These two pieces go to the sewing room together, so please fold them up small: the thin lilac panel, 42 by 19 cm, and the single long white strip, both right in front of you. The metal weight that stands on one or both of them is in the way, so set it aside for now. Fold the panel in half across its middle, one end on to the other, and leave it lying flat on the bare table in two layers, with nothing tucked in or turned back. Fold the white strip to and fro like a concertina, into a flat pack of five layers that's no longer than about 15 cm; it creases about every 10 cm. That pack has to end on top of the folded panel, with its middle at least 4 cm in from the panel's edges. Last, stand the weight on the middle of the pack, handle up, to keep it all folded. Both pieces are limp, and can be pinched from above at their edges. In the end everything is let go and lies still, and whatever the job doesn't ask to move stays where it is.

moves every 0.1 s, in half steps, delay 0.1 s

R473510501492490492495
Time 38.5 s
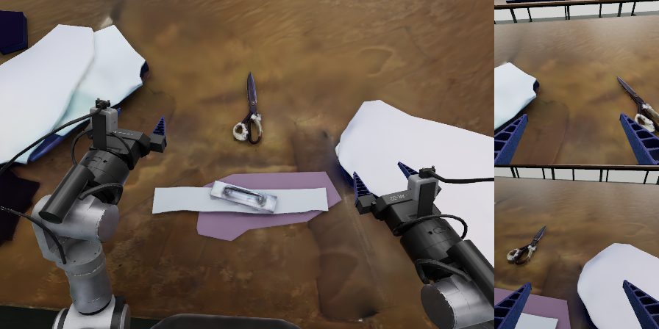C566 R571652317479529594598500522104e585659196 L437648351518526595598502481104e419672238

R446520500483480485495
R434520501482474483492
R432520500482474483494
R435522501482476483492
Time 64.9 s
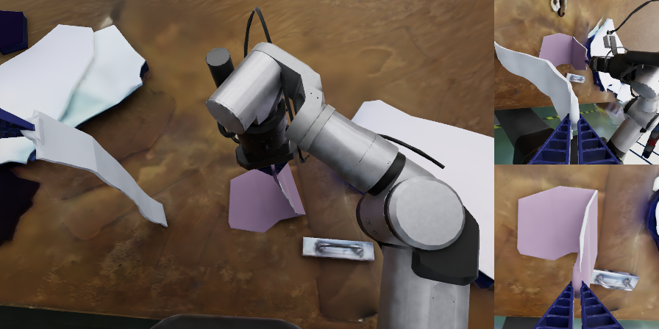C566 R512657315516599503597484518009e545592274 L428586302565573522569432524009e377578243

R443534489503504497492e451498499
R449540490504504495492e451498499
R455540492504504493492
R456546488503504497492
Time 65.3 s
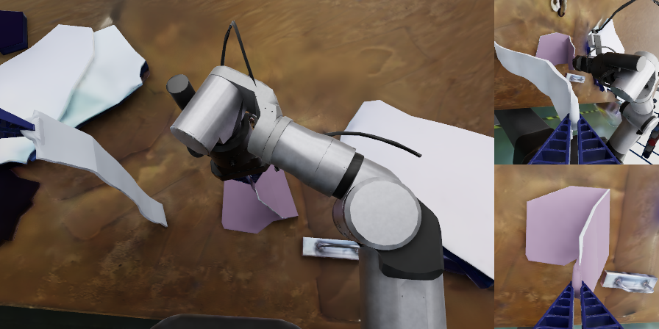C566 R501665312519598505597480515009e535593274 L428586302565573522569432524009e377578243

R457548490505504497492
R461554489504502495492
R463558490504502495492
R469560492505504497492
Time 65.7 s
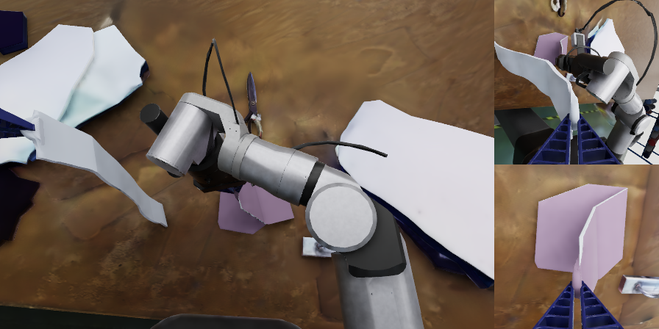C566 R490676310522597508597477512009e525599274 L428586302565573522569432524009e377578243

R473562493505504497492e465524492
R477564494e467526493
R483564495505502497492
R492538498
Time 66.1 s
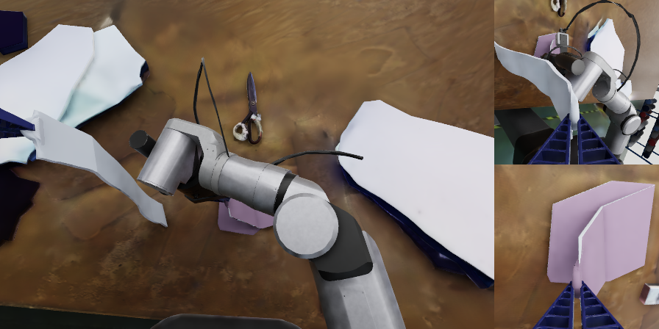C566 R485688309523597511597476509009e519604273 L428586302565573522569432524009e377578243

R495534495
R494540498502500501492
R495544495502500499492
R499524498
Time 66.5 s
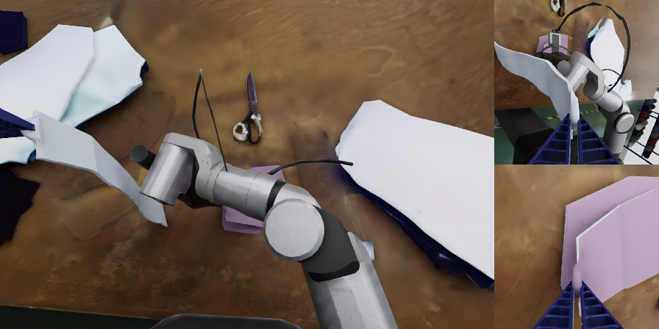C566 R483697308524596513596475508009e517609272 L428586302565573522569432524009e377578243

R499520498502502501492
R500522500
R501524496
R499520498
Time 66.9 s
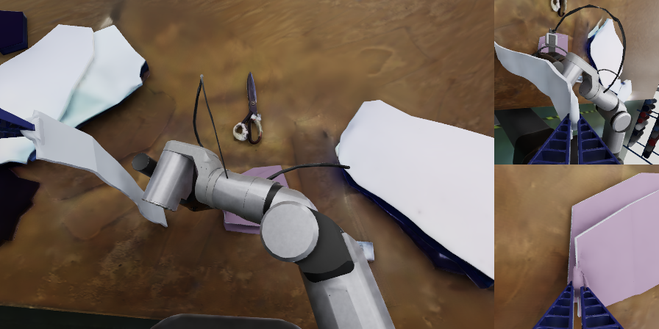C566 R483701308524596514597475507009e516611272 L428586302565573522569432524009e377578243

R500516500
R500516500502500501492
R500516500
R501516496
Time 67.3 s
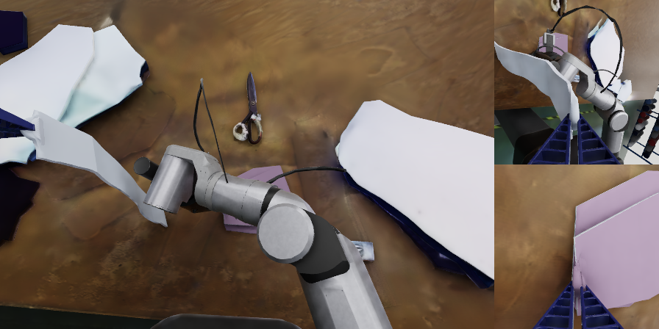C566 R483703308523596515597475507009e516613271 L428586302565573522569432524009e377578243

R501510498
R501504498
hold
hold
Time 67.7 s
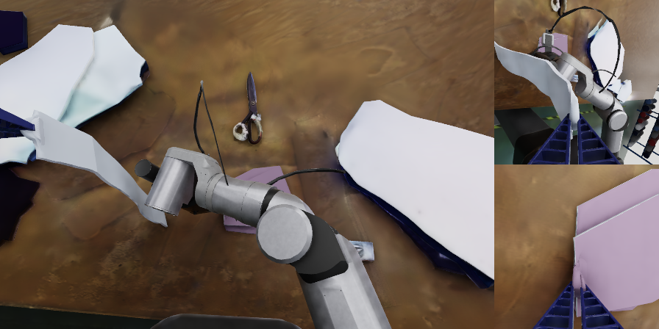C566 R483705308523596515597475507009e515614271 L428586302565573522569432524009e377578243

hold
R502502499501500498522
R501502498501500498522
R501502498500500500515
hold
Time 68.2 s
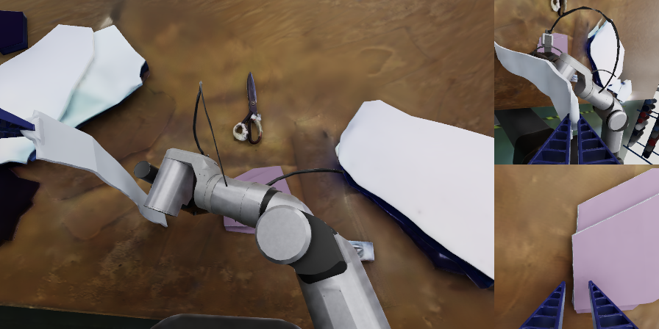C566 R483705308524596515597475507029e515614271 L428586302565573522569432524009e377578243

hold
hold
hold
R504470499499490502500 L502494501
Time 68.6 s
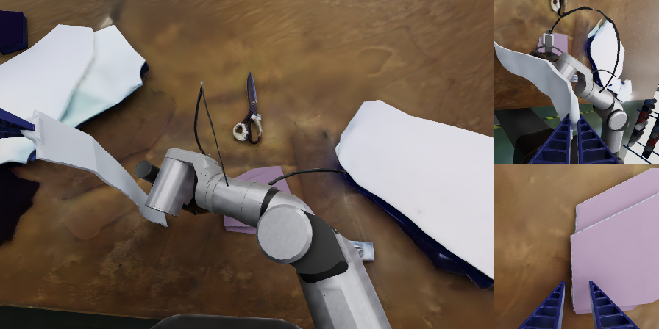C566 R483705308524596515597475507029e517612272 L428586302565573522569432524009e377578243

R511440499499482504500 L504490501
R512426501498478506500 L504488499
R505458495499486504500 L502492499
R524474488499482504500 L510488501
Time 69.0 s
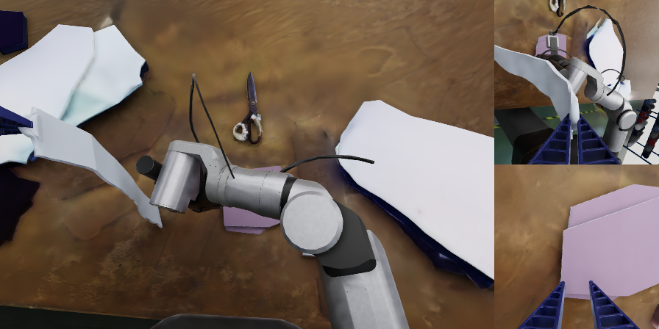C566 R485695308519597517596478518029e525605274 L428585302565573522569431524009e378577244

R546474482498470506500 L516482502499500498491
R559478483498468506500 L524478502
R557490474496470505500e595490501 L528480503
R559496473496472507506e597498495 L536488504
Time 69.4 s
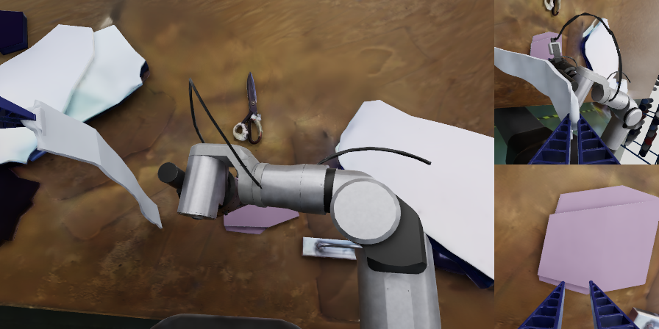C566 R496690305512597519590482539029e542599275 L433580303566572522568431524009e380576247

R559496473496472507506 L540496505
R559496475498472506505 L550500507
R559496475498472506500 L554500506
R561498473498472508500 L560502508502502501491
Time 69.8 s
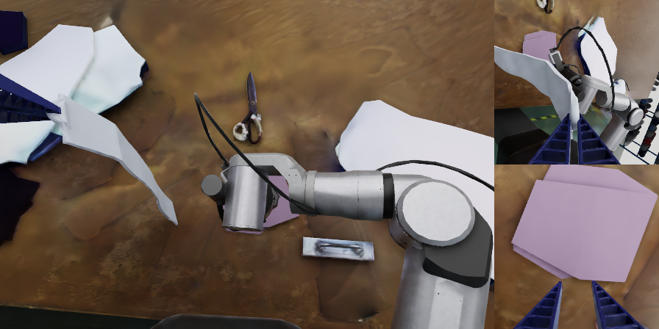C566 R509689300503598519581487557036e561598272 L442580304566572522567430525009e383575250

R561498473498472508500 L564502509
R561496473496472505500 L566502508
R561496475496472505500e579506455 L566502508
R561498475496474505506e578508449 L568502510500502500491
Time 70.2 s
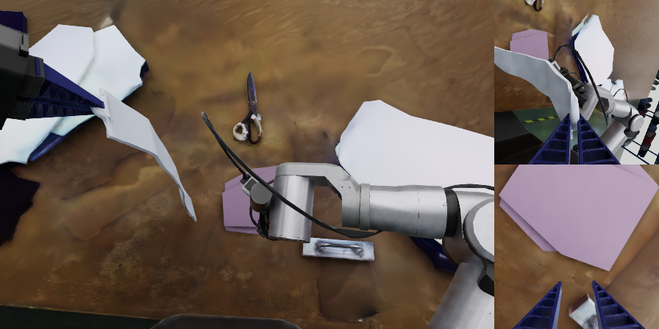C566 R522689295494598517567491574036e578596263 L456580306566571522567430524009e387574254

R561496475498474506506 L568502510e532502534
R559494475498474508505 L566502510e534504534
R561496475498474508500 L569500506
R560496477498474506500 L568502508501504498491
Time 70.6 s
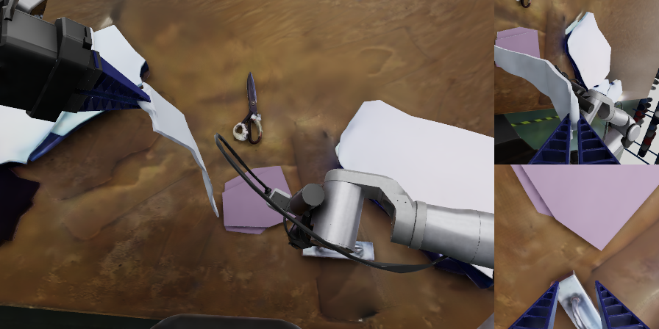C566 R533688291487598514552495585042e591596253 L468580308567571522567430524009e393573259

R561496475496474505500 L566502508
R561494475498474508500 L565502512
R560494477498476508500 L566500510
R560496477498474506505 L566500510
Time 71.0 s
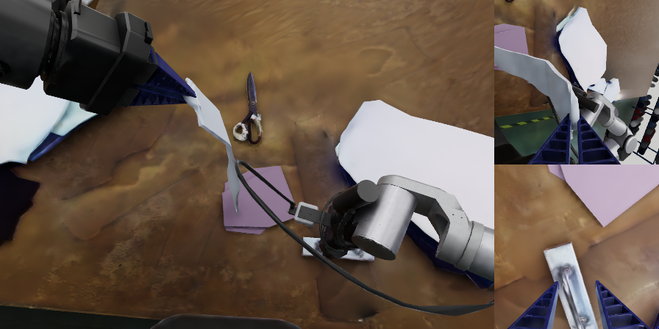C566 R547687285479597508530499595043e601593238 L484580311568571521567429522009e402572264

R563496482498476506505 L566500510e552506531
R563496480496476505505 L566500510e556510530
R563496480498476506500 L567500506
R539498488499488504500 L560500508501502498491
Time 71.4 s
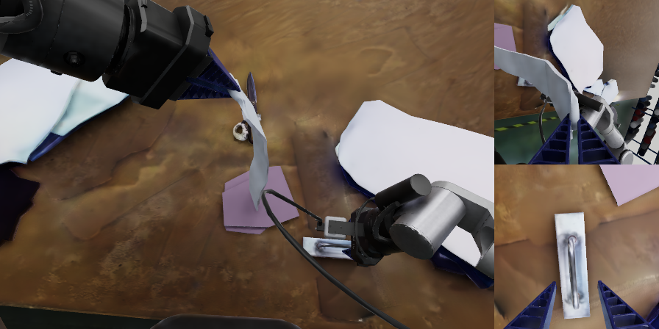C566 R558686282474597503512500599049e604591229 L496580312567571521567429522009e411572269

R515500498 L554498508
L529500506
L526500505
L529500506e534508511
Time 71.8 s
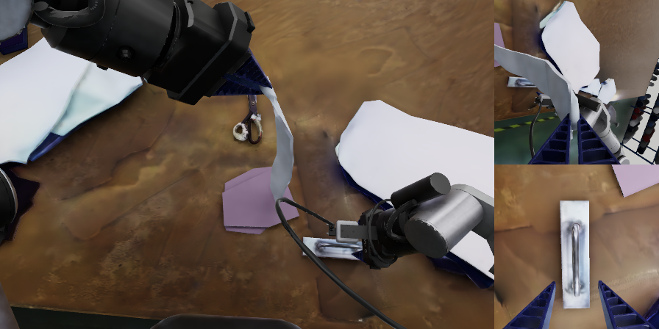C566 R561686281473596502509501600049e605590226 L506580314568570521567429522009e420572270

L528502503e532510513
L523500500
L518502503
L516502502
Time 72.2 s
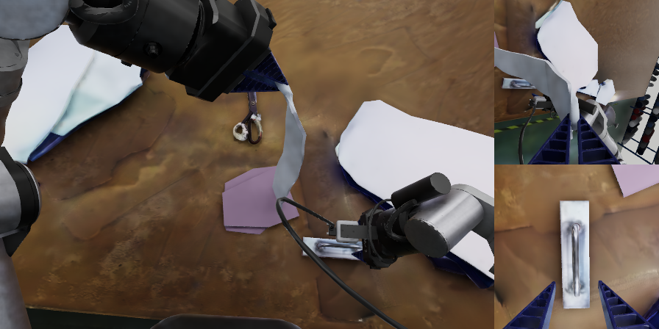C566 R561686281473596502509501600049e605590226 L510580314568570521567429521009e424573272

L512500503
L512500503
L514500502
L514502502e517508507
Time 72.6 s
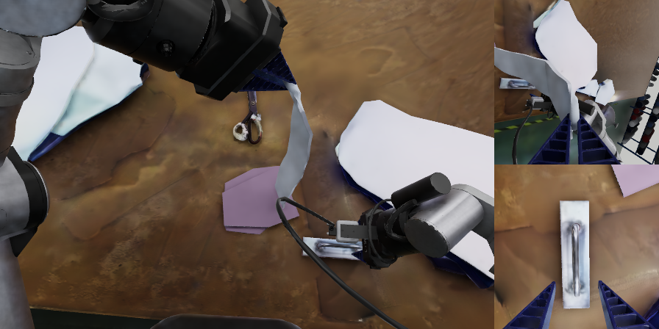C566 R561686281473596502509501600049e605590226 L513580315568570521567429521009e427572272

L510502503e515510506
L507502498
hold
hold
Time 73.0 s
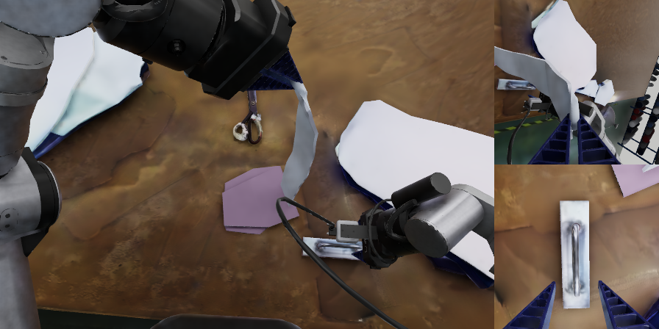C566 R561686281473596502509501600049e605590226 L515580315568570521567429521009e429573272

hold
hold
hold
hold
